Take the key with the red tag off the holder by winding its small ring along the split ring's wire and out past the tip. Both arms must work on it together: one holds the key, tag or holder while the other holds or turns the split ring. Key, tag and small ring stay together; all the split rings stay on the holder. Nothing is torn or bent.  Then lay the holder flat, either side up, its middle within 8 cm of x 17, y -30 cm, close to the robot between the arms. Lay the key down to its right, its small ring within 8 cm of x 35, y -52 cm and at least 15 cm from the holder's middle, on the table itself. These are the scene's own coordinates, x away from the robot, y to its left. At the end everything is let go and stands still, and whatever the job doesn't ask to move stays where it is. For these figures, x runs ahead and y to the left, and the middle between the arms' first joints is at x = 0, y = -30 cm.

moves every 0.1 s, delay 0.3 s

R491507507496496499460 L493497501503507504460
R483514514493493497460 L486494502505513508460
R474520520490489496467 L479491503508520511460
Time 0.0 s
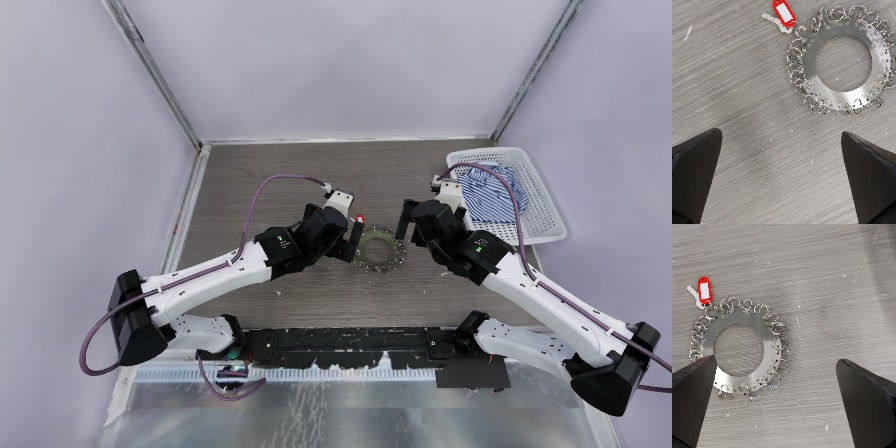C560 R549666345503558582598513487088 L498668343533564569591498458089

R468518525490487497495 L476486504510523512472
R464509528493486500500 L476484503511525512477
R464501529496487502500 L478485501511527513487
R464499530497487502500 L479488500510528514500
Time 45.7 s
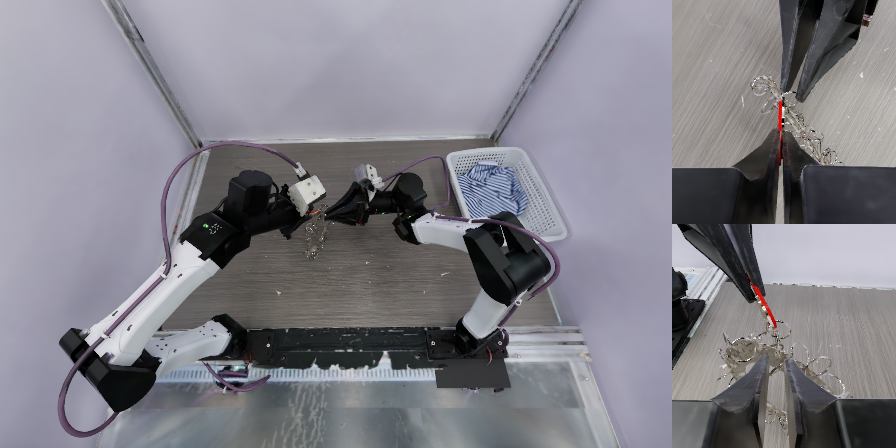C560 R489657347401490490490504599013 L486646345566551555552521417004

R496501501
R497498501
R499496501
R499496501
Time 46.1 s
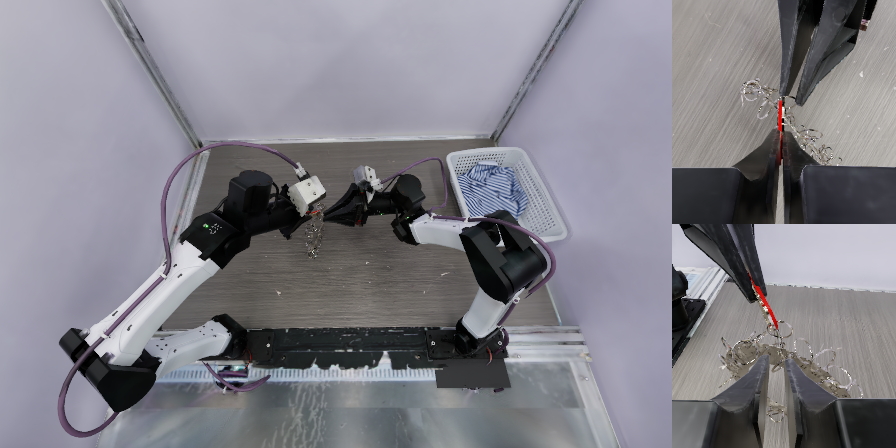C560 R488658347401489489488504599013 L486646345566551554552521417004

R500497501
R500498501
hold
hold
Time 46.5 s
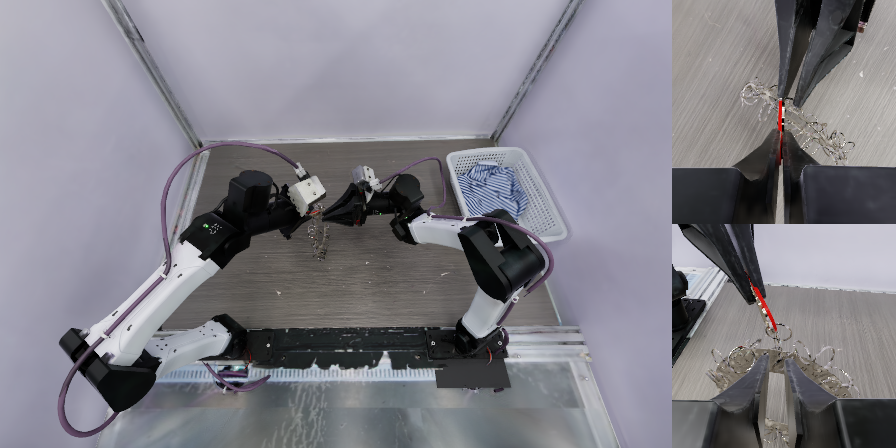C560 R488658347401489488488503599013 L486646345566552554552521417004

R500500500500501500494
R501500500500501499494
R500500500500500499492
R500500500499500499494
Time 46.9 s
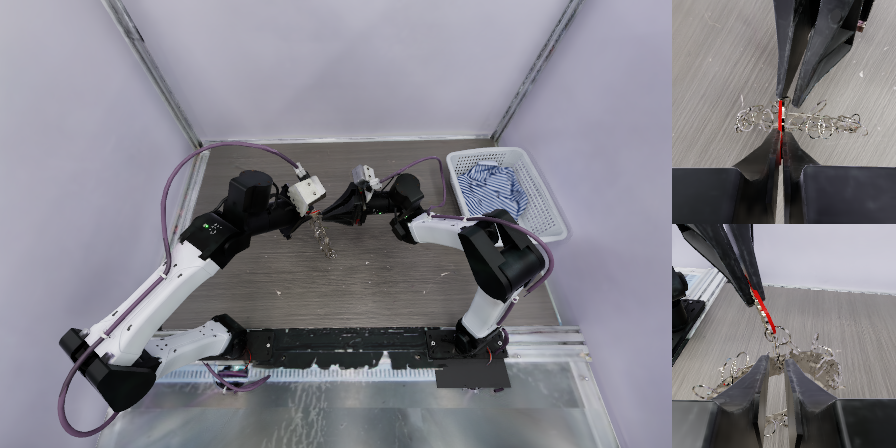C560 R488657347401489488488503599012 L486646345566552554552521417004

R501500500499500499495
hold
hold
hold
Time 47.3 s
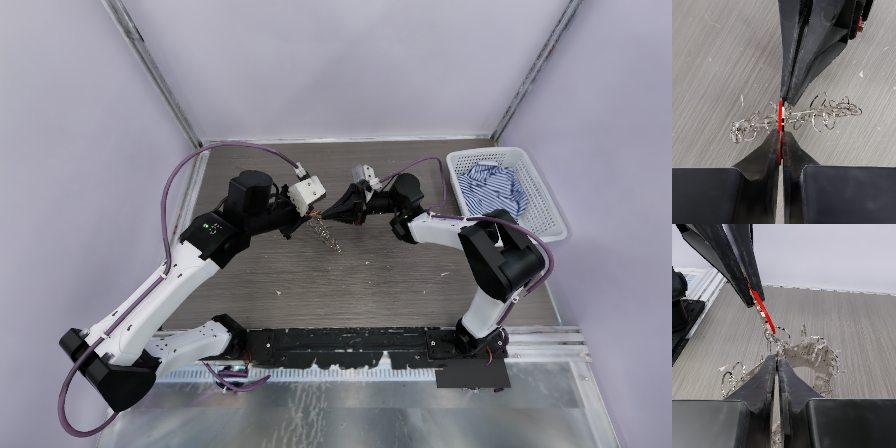C560 R487657347401489488488503599003 L486646345566552554552521417004

hold
hold
hold
hold
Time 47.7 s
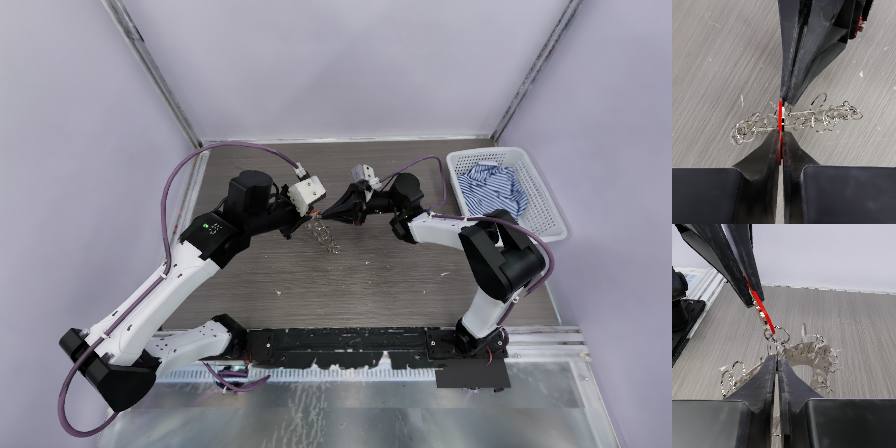C560 R487657347401489488488503599003 L486646345566552554552521417004

hold
hold
hold
hold
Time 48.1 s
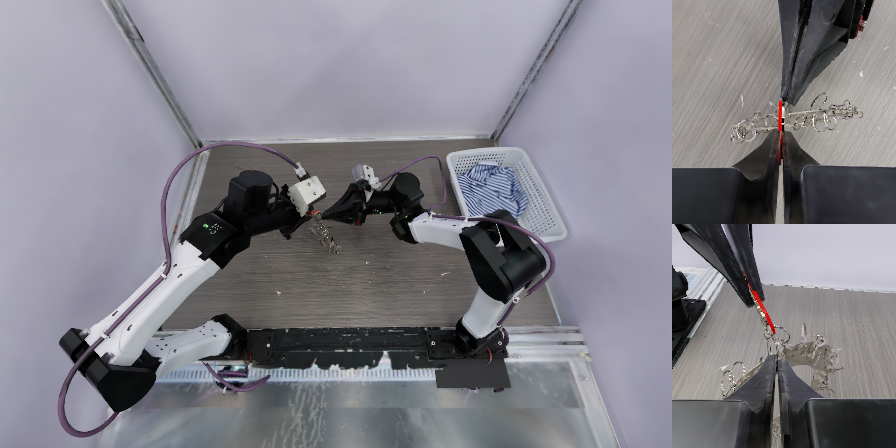C560 R488657347401489488488504599003 L486646345566552554552521417004

hold
hold
hold
hold
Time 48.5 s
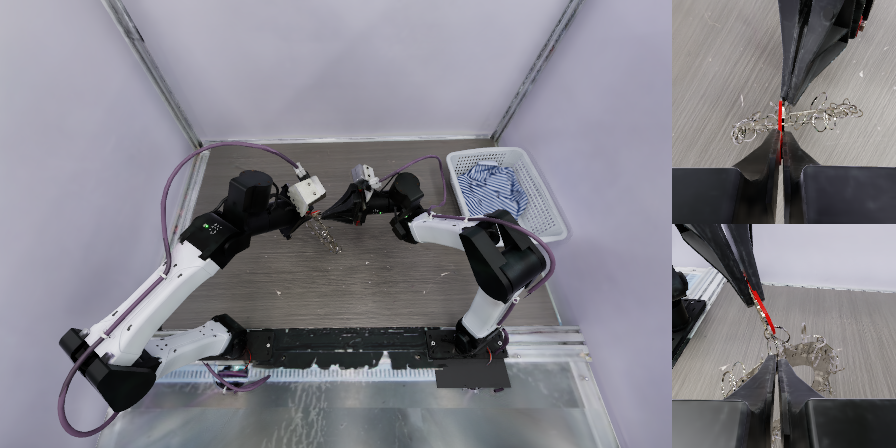C560 R488657347401489488488504599003 L486646345566552554552521417004

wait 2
R500500500501501493497
R499499500502501486497
R499499500503500479497
R498501499503500475497
R497505498503500473497 L498503498
R499511496502500472497 L497506496497500502497
R501514495502500471497 L497507496497500502497
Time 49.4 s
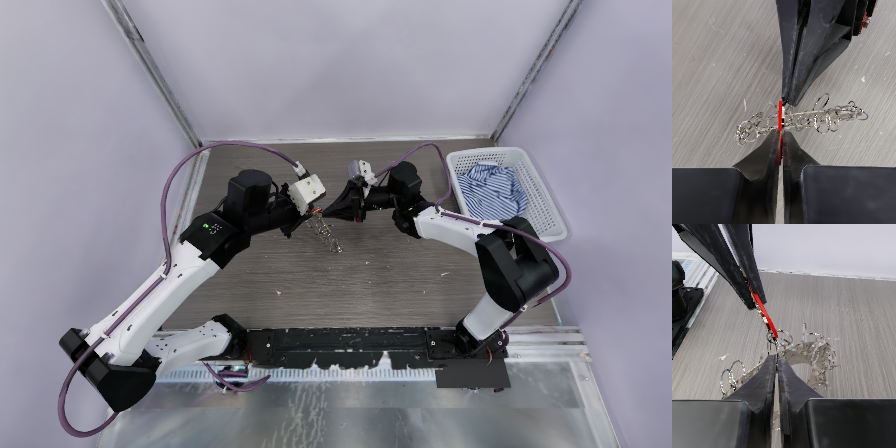C560 R488655348401500489489503599003 L487644346567549556552522418004

R502514495503500470497 L498507495497500502497
R501516496503499470497 L497507496497500502497
R501516496502499470497 L497508497497500503497
R501516496501498478497 L497508498497500503497
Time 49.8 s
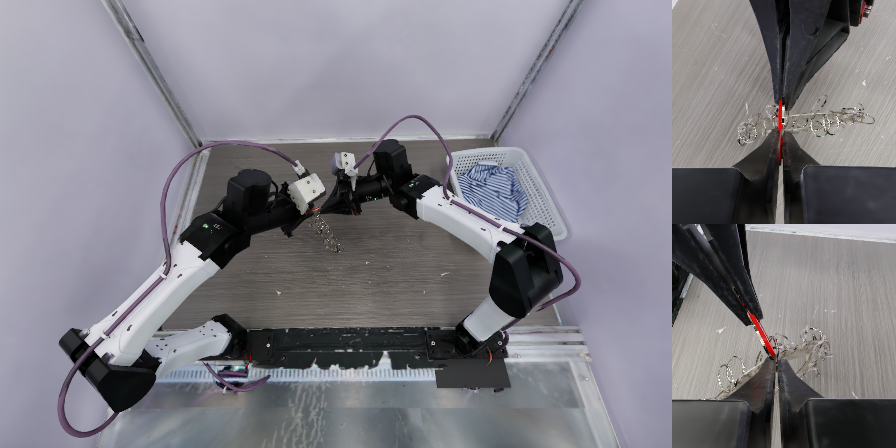C560 R486653348403521490490502600003 L487644346567548556552522418004

R501514497501499486497 L499506498
R502512498500499493497 L500503500
R499509501500499496497
R496504502 L501499502
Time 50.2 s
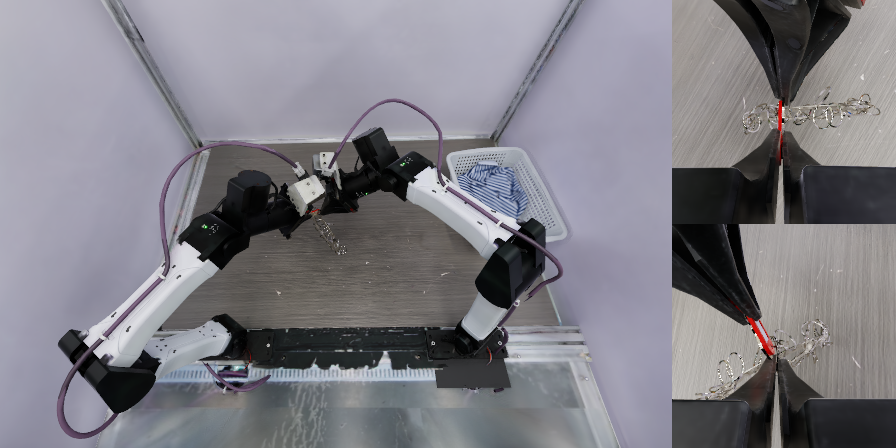C560 R486654347412546491491501600003 L486645345567550555552521417004

R494503503 L502497502
R494502503 L502496502
R495501501 L501496502
R496499501 L501495502
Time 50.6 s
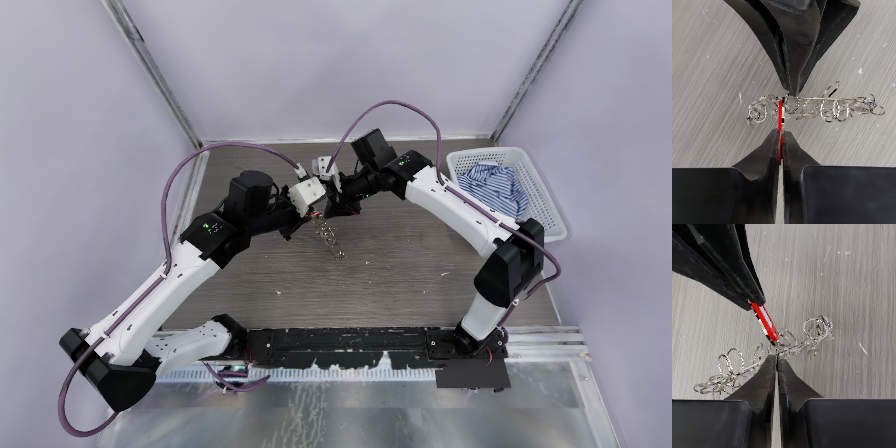C560 R488656346415552491491503600003 L486647345566553554552520417004

R497499501 L501495502
R498499501 L501495502
R499498501 L501495502
R499498501 L501495502
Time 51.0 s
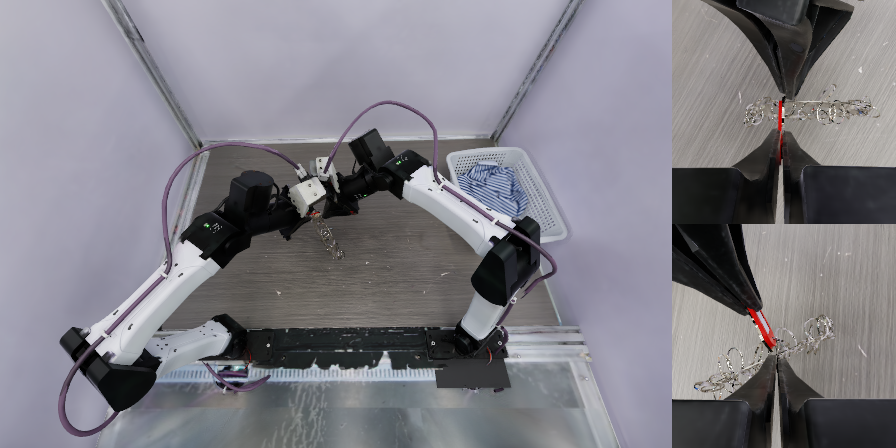C560 R487657346415552490490503599003 L486647345566553554552520417004

L501495502
L501495502
L501495502
L501496501
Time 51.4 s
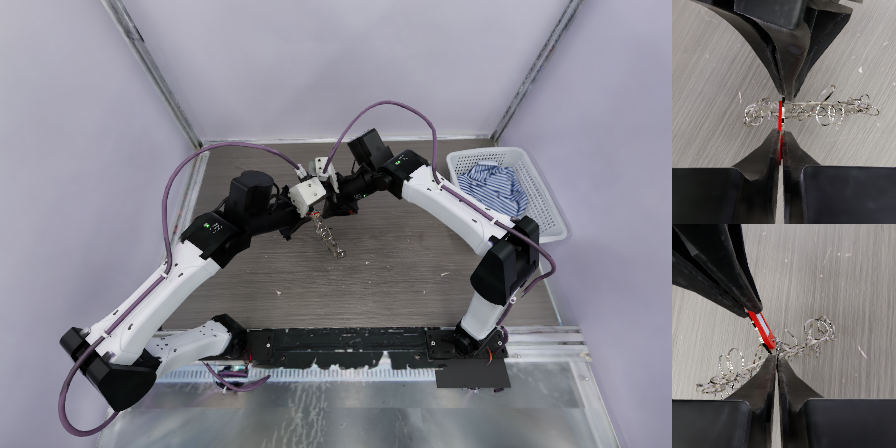C560 R487657346415552490490503599003 L486647345566553554551520417004

L500496501
L500497501
L500497501
L501497501
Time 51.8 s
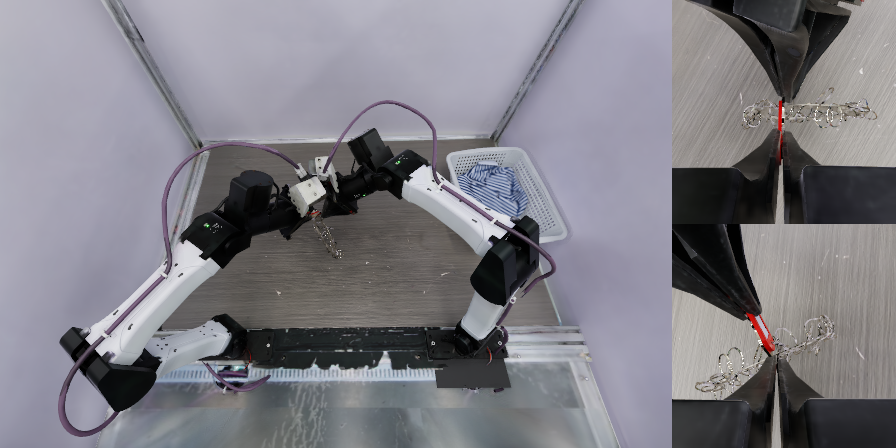C560 R487657347415552490490502599003 L486647345566553554552521417004

L500497501
L500498501
R501501499 L500498500
R501501499
R501501499499500500514 L501498500
R501501499499500500506
R501501499499500500505
R501501499
R501501499 L500504498
R501501499 L500504498
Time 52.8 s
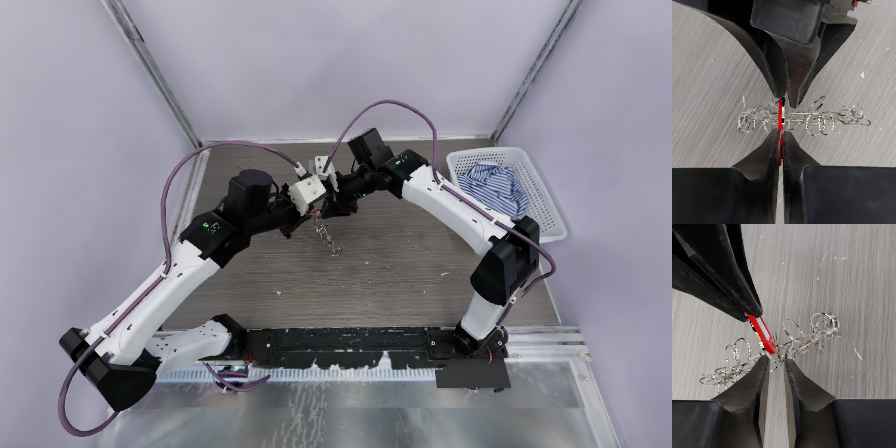C560 R486656347415552491490501599010 L486645346566551555552521417004

R501501499 L500504498
R501502499498500508500 L499504499
R501503499497500516500 L499504499
R502504499497499524500 L499504499
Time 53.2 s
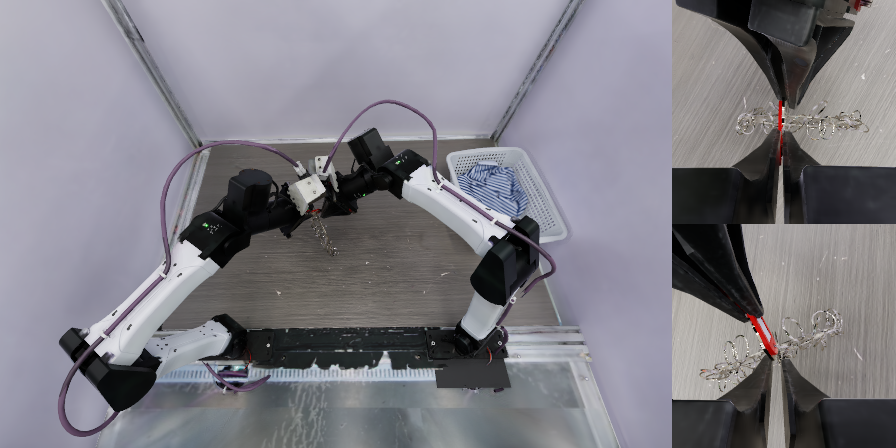C560 R486656347415552491490501599008 L486645346566551555552522417004

R501494501498500529500 L499503499
R497483504501499533500 L499503499
R494476504502499535500 L499503499
R494474505503499536500 L500503498
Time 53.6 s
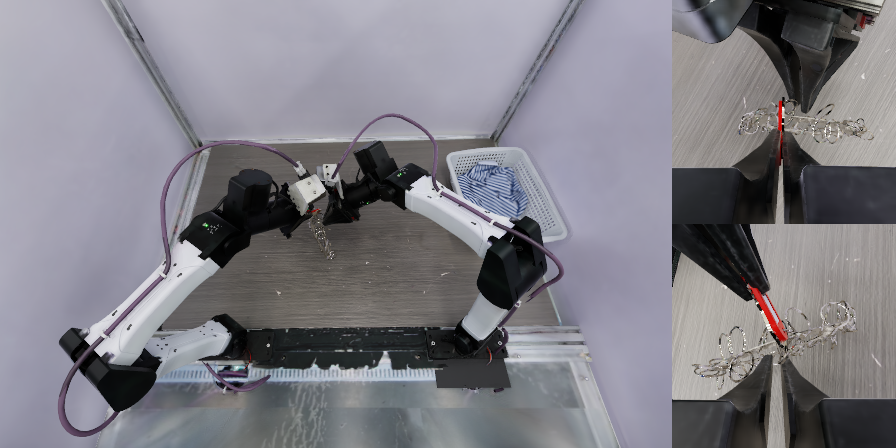C560 R488663345410543488490507599008 L486645346566551555552522417004

R496474505503499536500 L500503498
R498473505505499529500 L500503499
R499477505505499521500 L499503499
R500485505504500513500 L499503499
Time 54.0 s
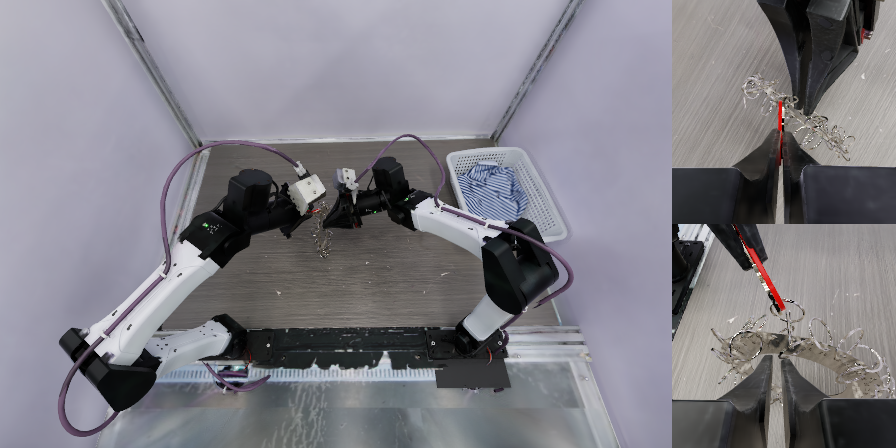C560 R487664345402517487489510599008 L486645346566551555552522417004

R501485505504501508500 L499504499
R501490505503502505500 L500504499
R502496506501503502500 L500503499
R502500507500504501500 L500502499
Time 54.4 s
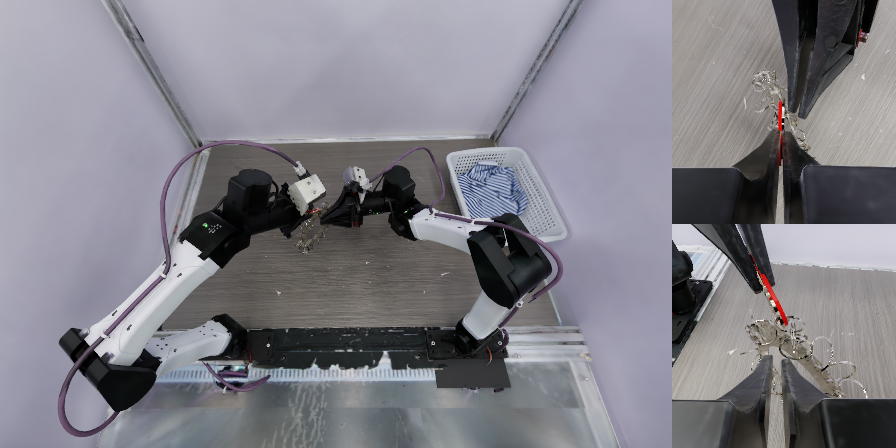C560 R486660345401499485485505599008 L486645346566551555552522417004

R502502506500504500500
R502503505499503500500
R501503504
R500502504
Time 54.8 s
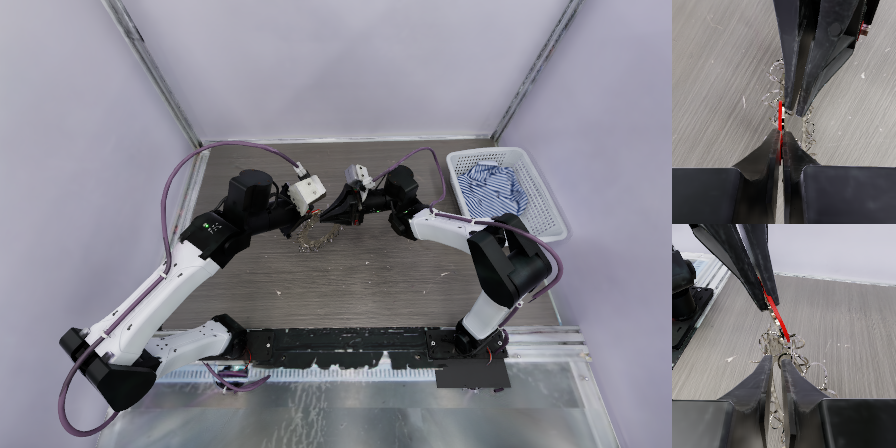C560 R486657345401496484484502599008 L486646346566551555552521417004

R500502503
R500502502
R500503502
R500502501
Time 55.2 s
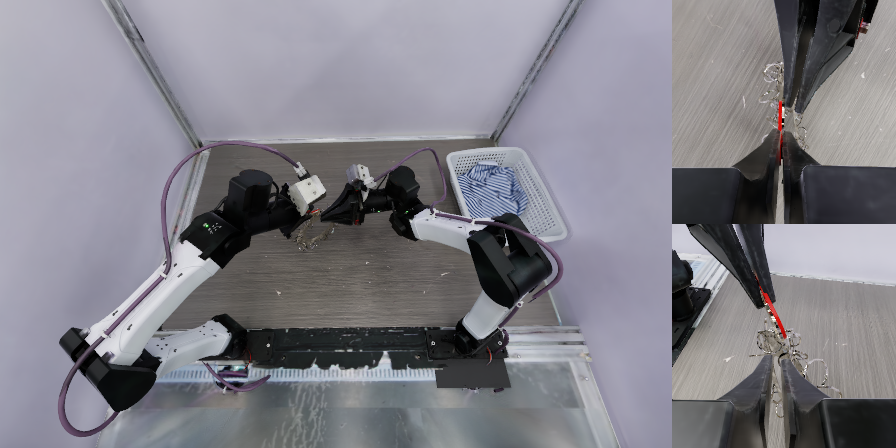C560 R487657346401496485485503599008 L486646346566551555552521417004

hold
hold
hold
hold
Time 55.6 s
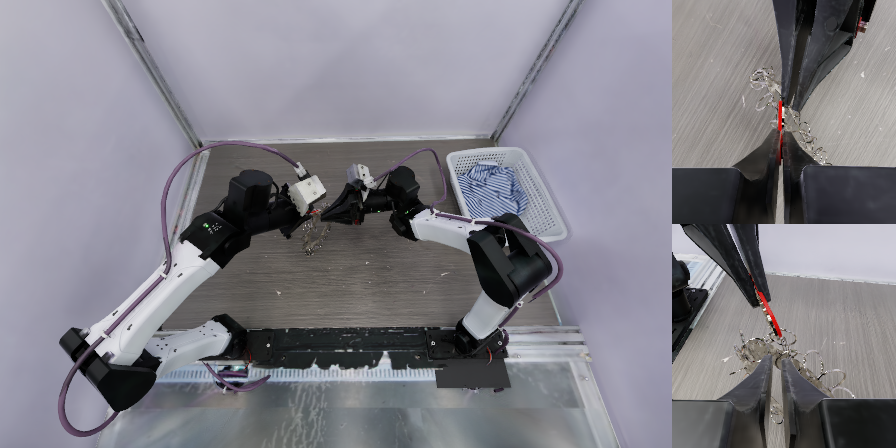C560 R487657346401496486486503599008 L486646345566551555552521417004

hold
hold
hold
hold
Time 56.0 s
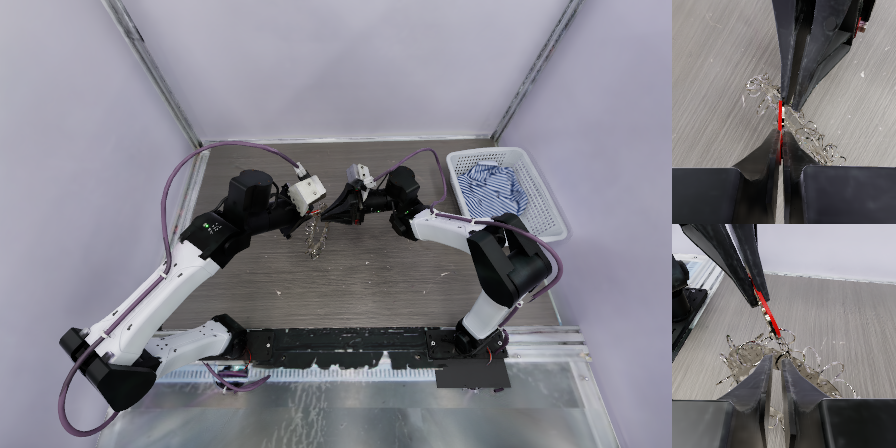C560 R487658346401496487486503599008 L486646345566552555552521417004

hold
hold
hold
hold
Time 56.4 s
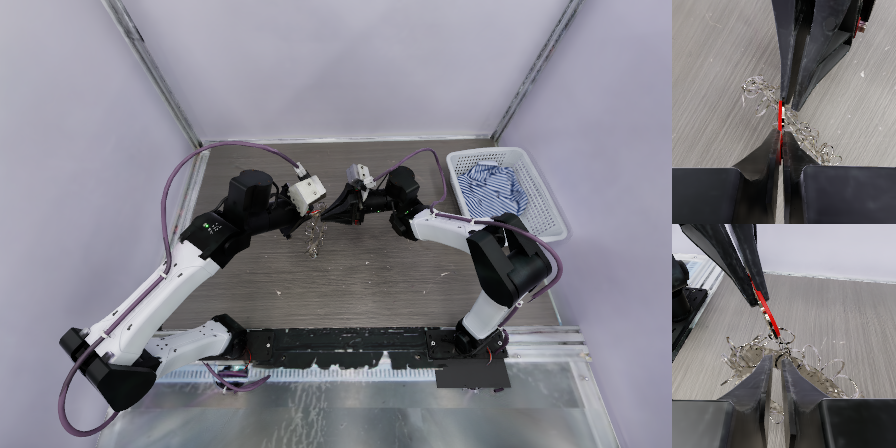C560 R487658346401496487486503599008 L486646345566552555552521417004

hold
hold
hold
hold
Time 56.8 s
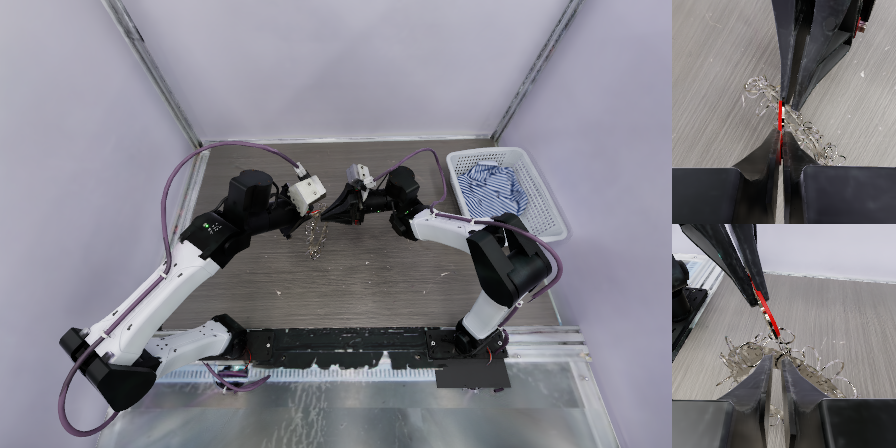C560 R487658346401496487486503599008 L486646345566552555552521417004

hold
hold
hold
hold
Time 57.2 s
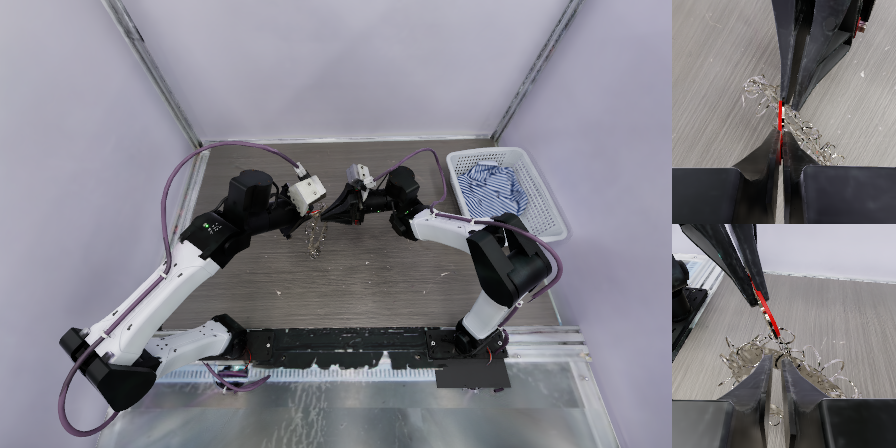C560 R487658346401496487486503599008 L486646345566552555552521417004

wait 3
R503500500
R506500501
R506500501
R508500501
R508500501
R507499500
R504497501501496499500
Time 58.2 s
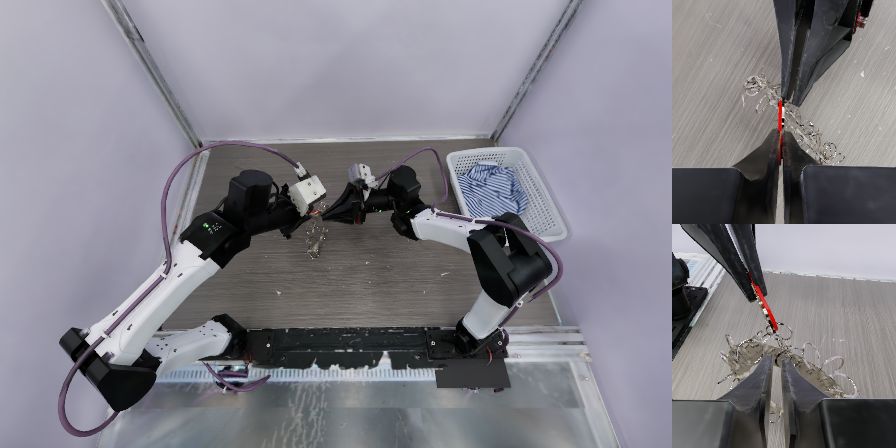C560 R488658347401496486486503599008 L486646345566552555552521417004

R501496502502491497500
R500495501502491497500
R499493502503494498500
R500495499502496499500
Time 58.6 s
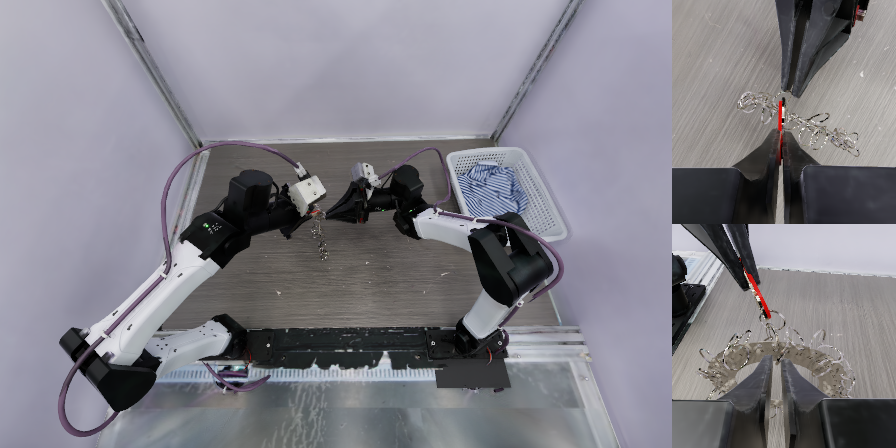C560 R490659348401497487486505599008 L486646345566552554552521417004

R500495498502497500500
R499492499503498501500
R499491500503498502500
R499491501503499502500
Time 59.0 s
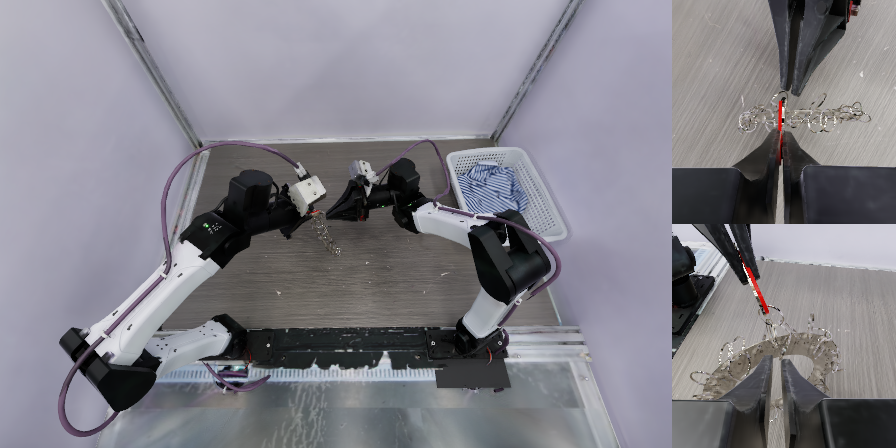C560 R490660348402500482482506598008 L486646345566552554552521417004

R499492501503499501500
R499494501
R499496501
hold
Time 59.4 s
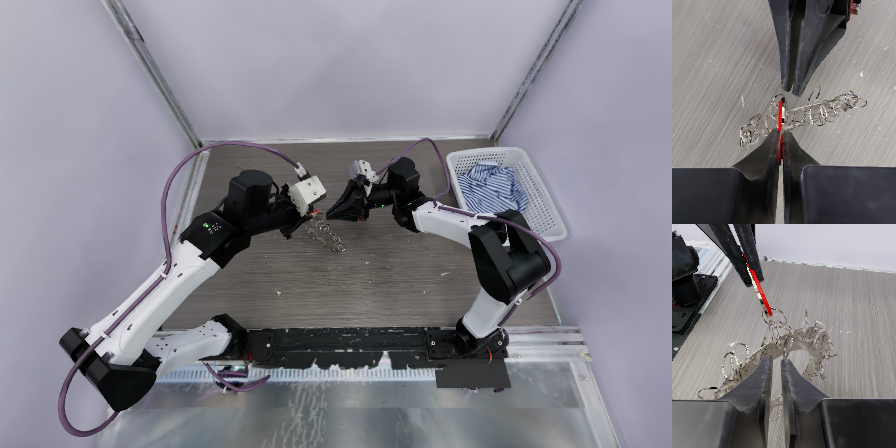C560 R490659348402500480480505598008 L486646345566552554552521417004

hold
hold
hold
hold
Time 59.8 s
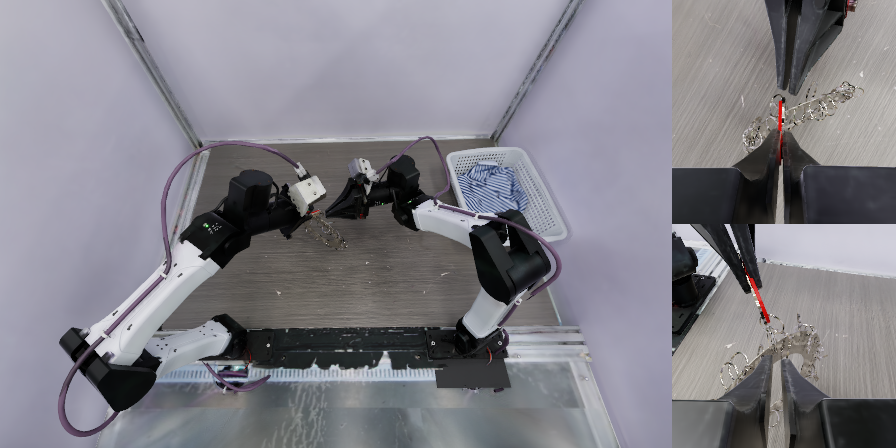C560 R489658349402499480480503598008 L486646345566552554552521417004

hold
hold
hold
hold
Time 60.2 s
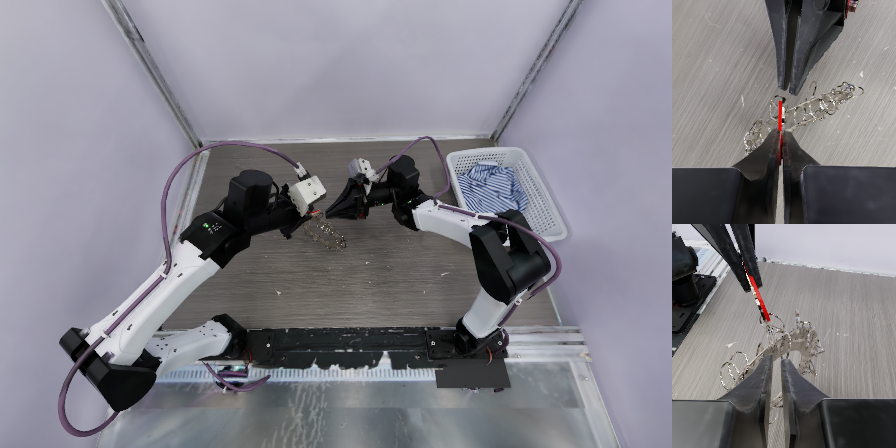C560 R490658349402500480480504598008 L486646345566552554552521417004

hold
hold
hold
hold
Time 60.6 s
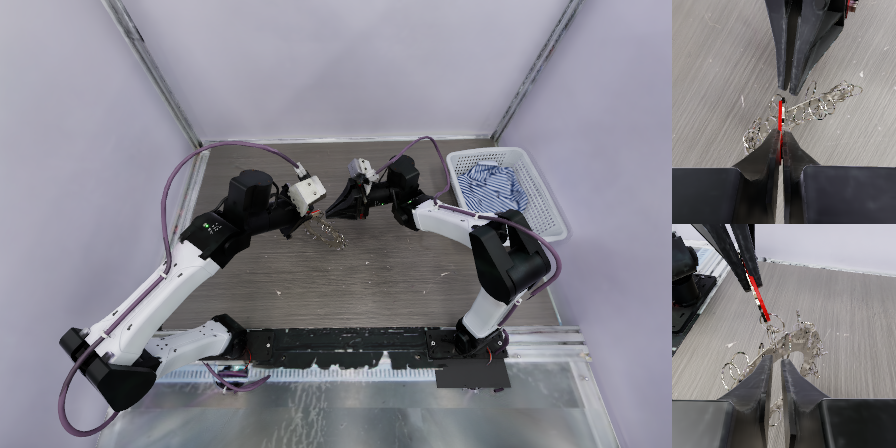C560 R490658349402500480480504598008 L486646345566552554552521417004

hold
hold
hold
hold
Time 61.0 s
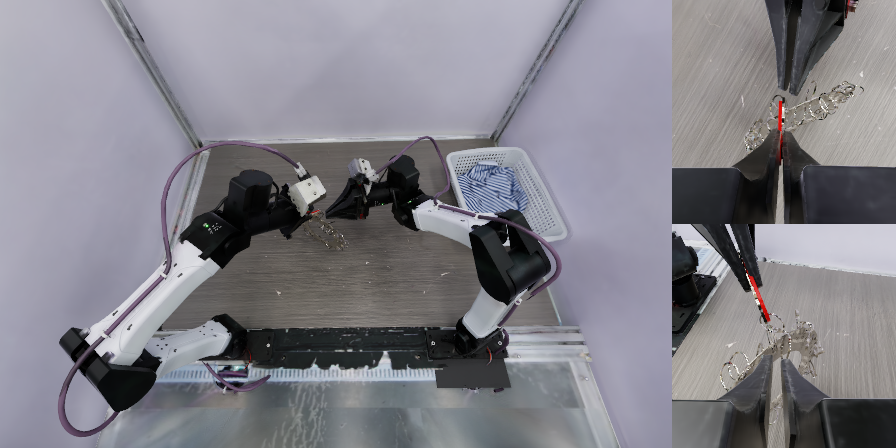C560 R490658349402500480480504598008 L486646345566552554552521417004

hold
hold
hold
hold
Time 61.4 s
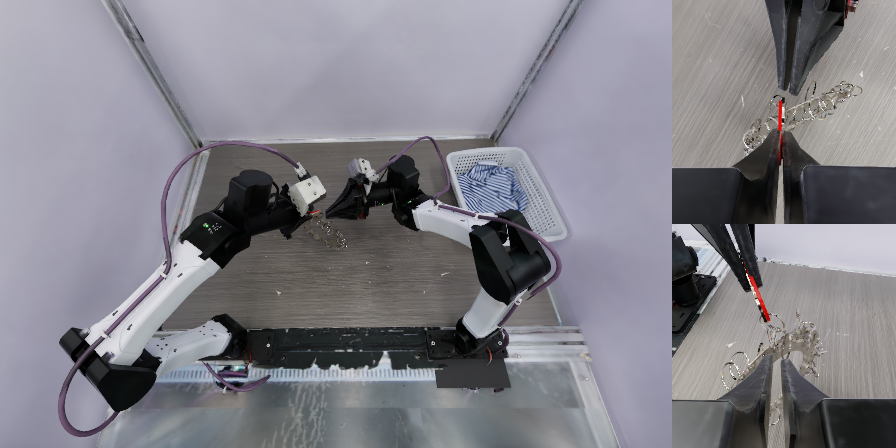C560 R490658349402500480480504598008 L486646345566552554552521417004

hold
hold
hold
hold
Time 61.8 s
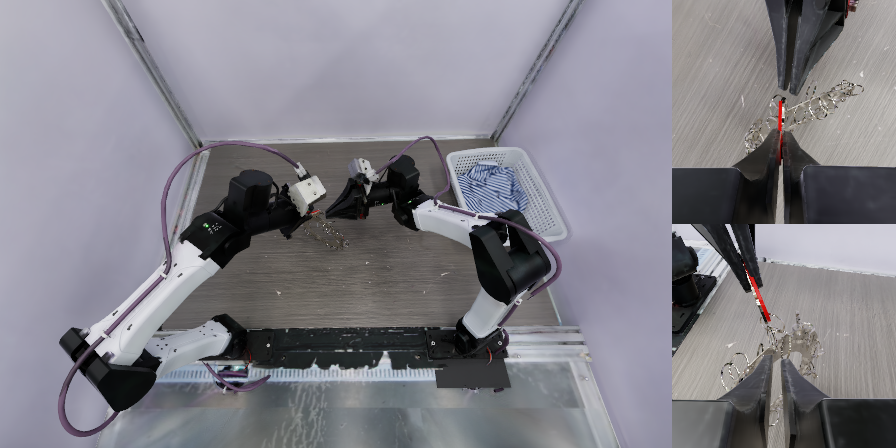C560 R490658348402500480480503598008 L486646345566552554552521417004

hold
hold
hold
hold
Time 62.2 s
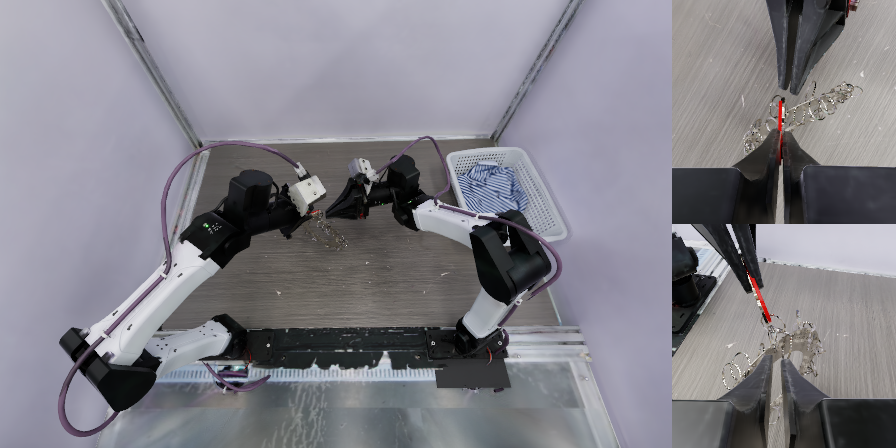C560 R490658348402500480480503598008 L486646345566552554552521417004

hold
hold
hold
hold
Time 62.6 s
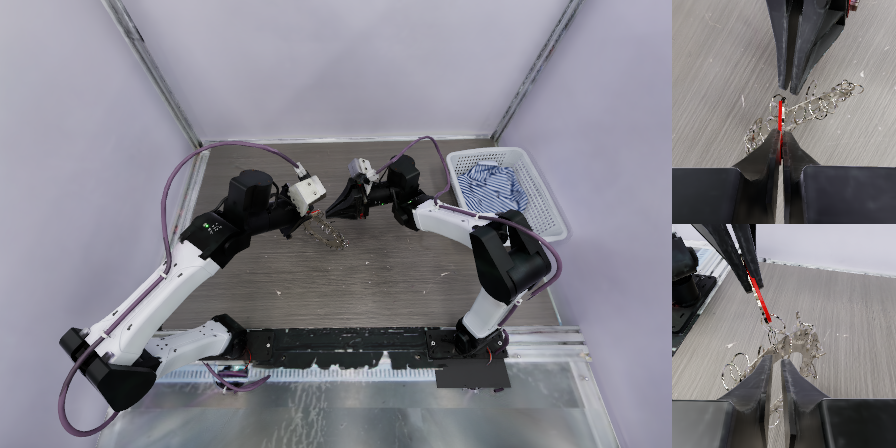C560 R490658348402500480480503598008 L486646345566552554552521417004

hold
hold
hold
hold
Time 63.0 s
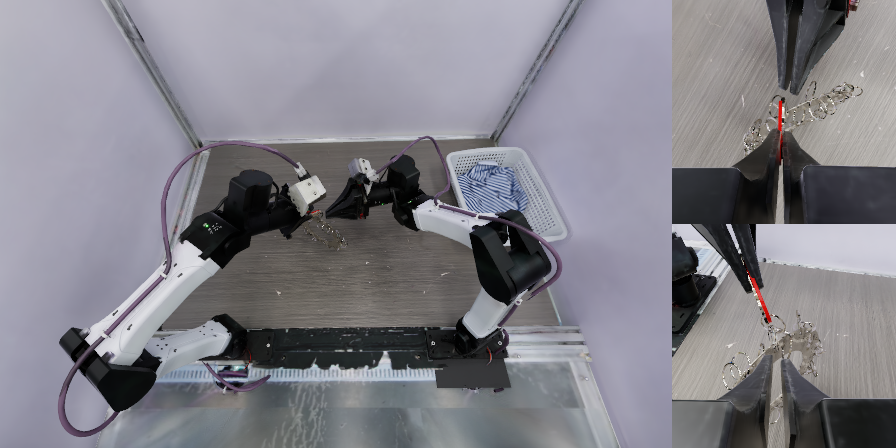C560 R490658348402500480480503598008 L486646345566552554552521417004

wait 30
R500500499501498497500
R500499499502496493500
R500499499502495489500
R501502495501493486500
R500509490501491481500
R499516486500489477500
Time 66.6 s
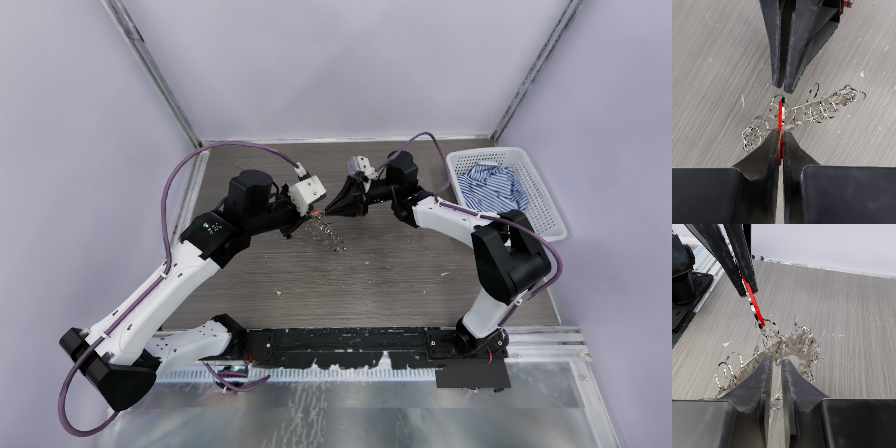C560 R489656350402502479479500598008 L486646345566552554552521417004

R499524484497491479500
R497536482493493481500
R498542481490495483500
R499536483491497488500
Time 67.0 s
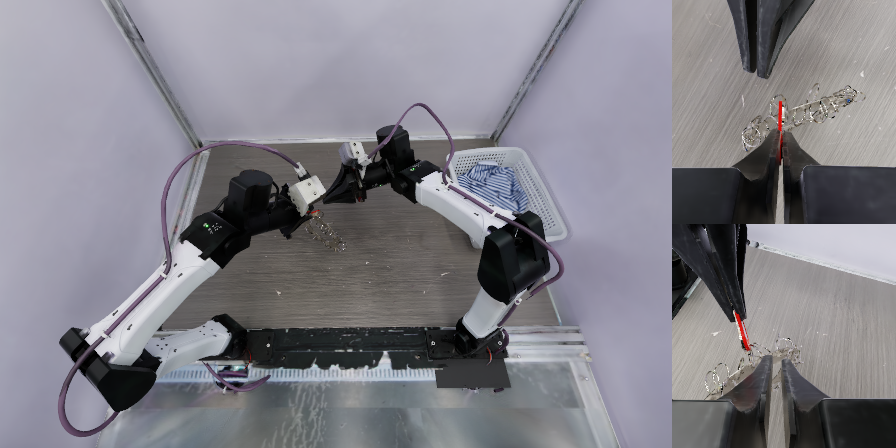C560 R488647352404514476475491596008 L486646345566552554552521417004

R498526488491497498500
R498519491491498506500
R498518492489497514500
R499510492488497519500
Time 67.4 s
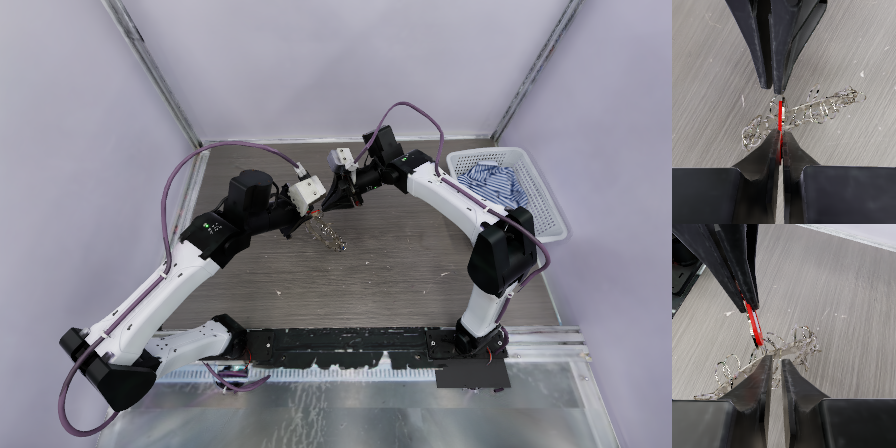C560 R487653350407525472471497596008 L486646345566552554552521417004

R499495494491496525500
R500484497493496528500
R501482495496496524500
R503489492496495518500
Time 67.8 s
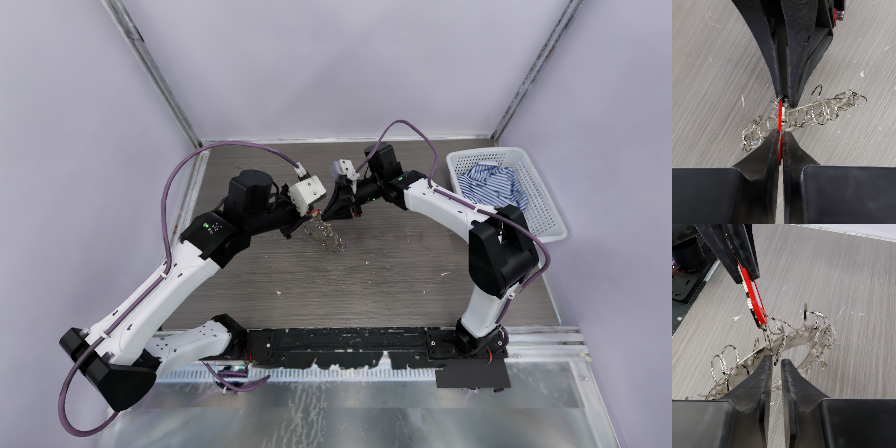C560 R486662348406518471472505596008 L486646345566552554552521417004

R504501490495495512500
R505508489495496507500
R505509490495496503500
R503507493497497501500
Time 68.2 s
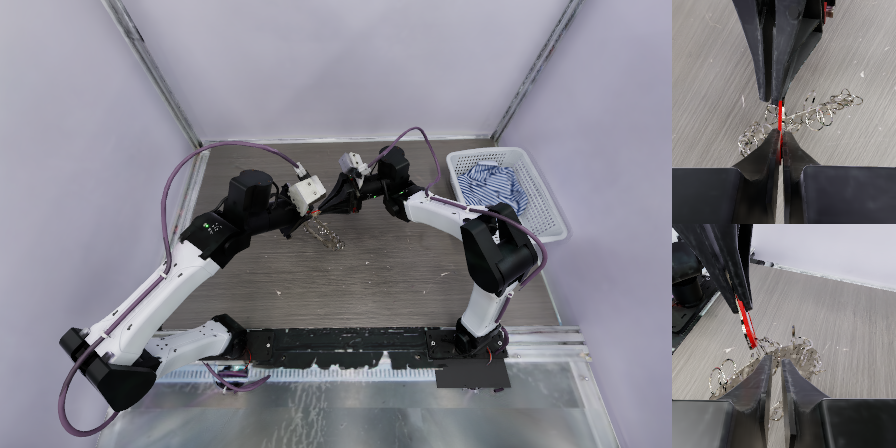C560 R485656350404498471471500596008 L486646345566551554552521417004

R502511495496498499500
R501515497495499498500
R501518498494499497500
R501518498494500497500
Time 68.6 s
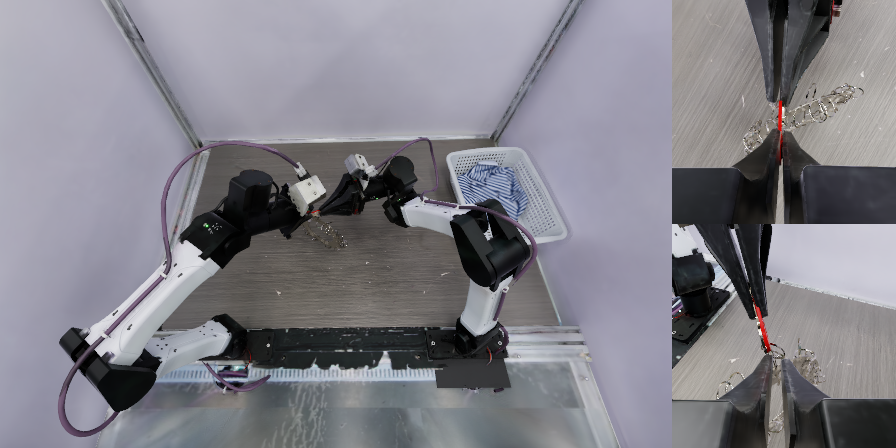C560 R486654348406492468468498595008 L486646345566551554552521417004

R501515498495500497500
R501509499497500498500
R500504500
hold
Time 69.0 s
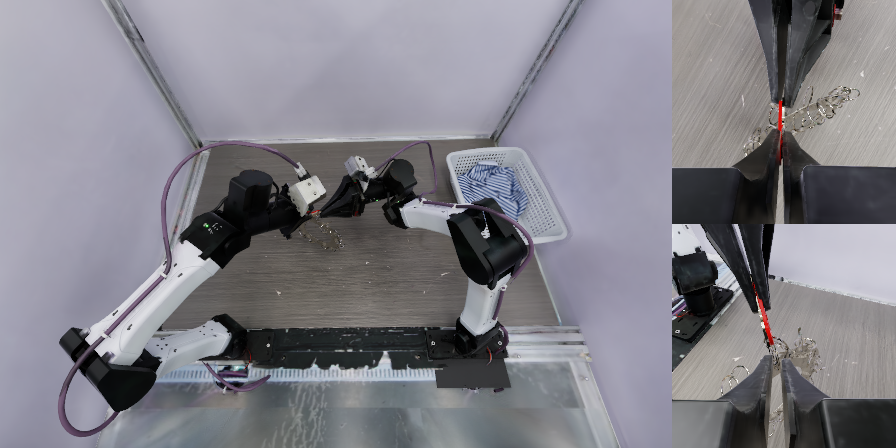C560 R486656347406492468467500595008 L486646345566552554552521417004

hold
hold
hold
hold
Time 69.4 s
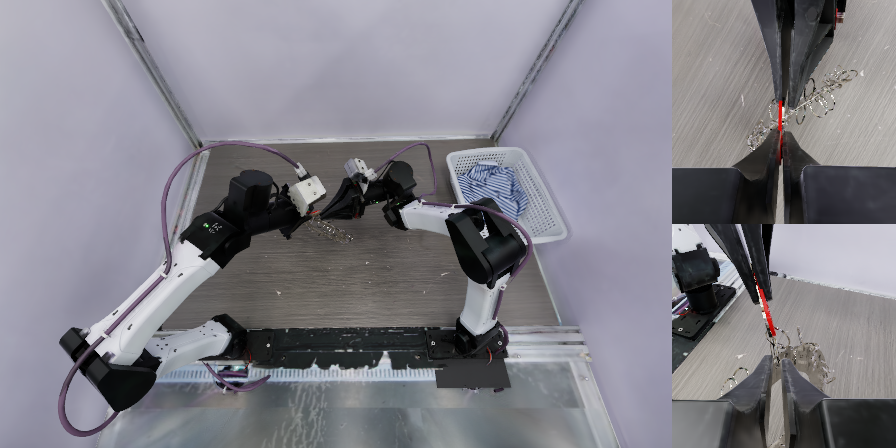C560 R487658347406492468467502594008 L486646345566552554552521417004

hold
R500498501
R500498501
R500498500
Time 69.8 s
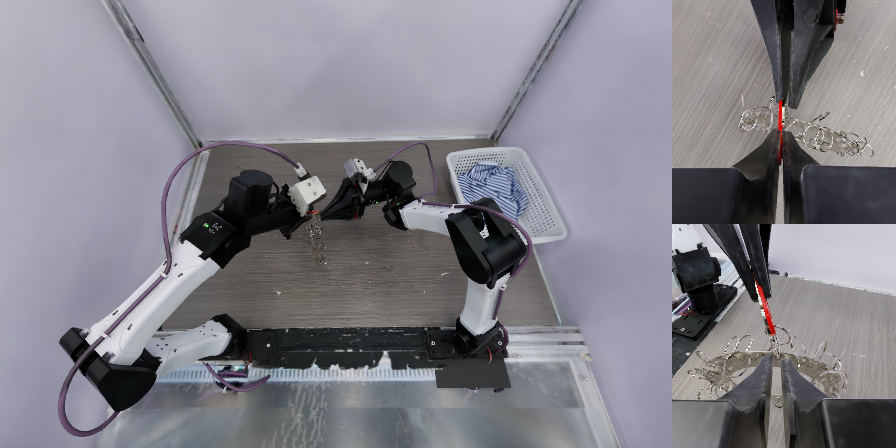C560 R487658347406493468467504594008 L486646345566552554552521417004

R500498500
R500498500
R500498500
R500498500
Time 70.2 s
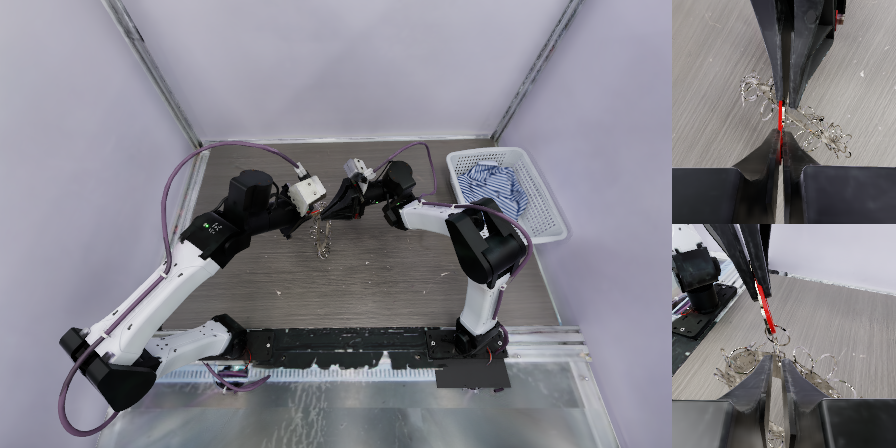C560 R487658347406493468467504594008 L486646345566552554552521417004

R500498500
R500498500
R500498500
R500498500
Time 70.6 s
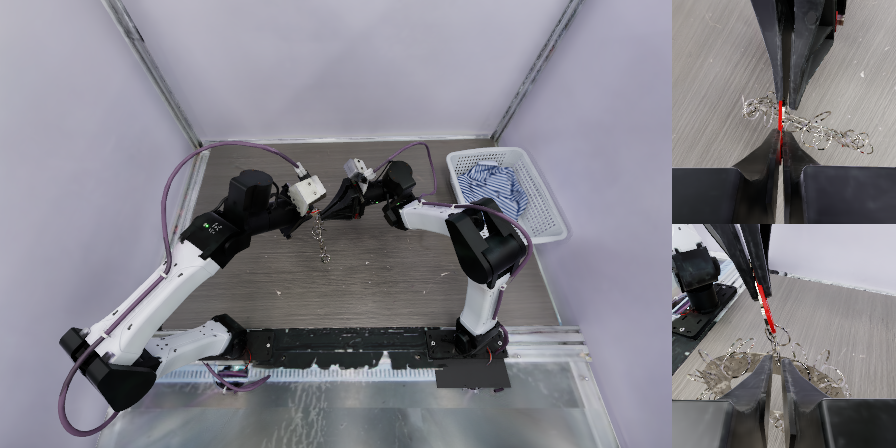C560 R487658347406493468467504594008 L486646345566551554552521417004

R500498500
R500498500
R500498500
hold
